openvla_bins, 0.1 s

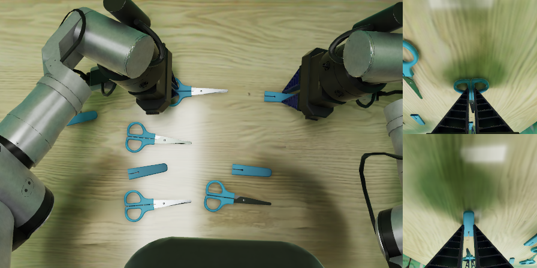R 158 -69 1158, -34 15 93, -8 98 -19, 17. L -51 -81 1161, 26 19 95, 1 -98 19, 10. Camera 1136, 0 -19 -98

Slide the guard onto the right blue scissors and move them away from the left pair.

128 128 128 128 128 128 0 128 128 129 128 128 130 0
